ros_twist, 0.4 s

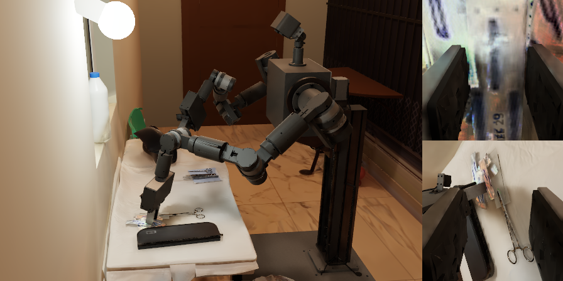R 466 50 225, 50 58 -64, -28 -59 -76, 27. L 580 329 22, 22 -10 -97, -41 -91 0, 25. Camera 526 1775 833, -10 -93 -34, -99 10 0

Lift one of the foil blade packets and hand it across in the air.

right_twist: {linear: {x: 0.000, y: 0.000, z: 0.000}, angular: {x: 0.00, y: 0.00, z: 0.00}}
right_gripper: {position: 0.025}
left_twist: {linear: {x: 0.002, y: 0.000, z: 0.007}, angular: {x: 0.00, y: -0.01, z: 0.00}}
left_gripper: {position: 0.018}
